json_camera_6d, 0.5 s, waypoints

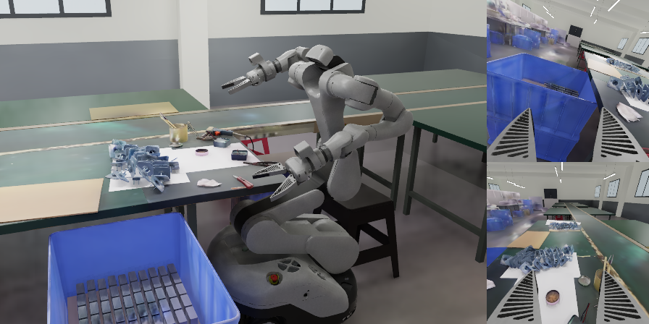R -73 -334 2088, -89 44 -13, -29 -33 90, 115. L 71 87 1596, -87 45 -19, -45 -56 70, 119. Camera 682, 0 -94 -34
{"right": {"position": [-0.073, -0.334, 2.088], "rotation": [-0.350, -0.836, -0.424, -0.291, -0.333, 0.897], "gripper": 0.115}, "left": {"position": [0.071, 0.087, 1.596], "rotation": [-0.210, -0.695, -0.688, -0.446, -0.558, 0.700], "gripper": 0.119}}

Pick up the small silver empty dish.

{"right": {"position": [-0.148, -0.271, 2.104], "rotation": [-0.406, -0.828, -0.386, -0.182, -0.341, 0.922], "gripper": 0.101}, "left": {"position": [0.071, 0.087, 1.596], "rotation": [-0.210, -0.695, -0.688, -0.446, -0.558, 0.700], "gripper": 0.119}}
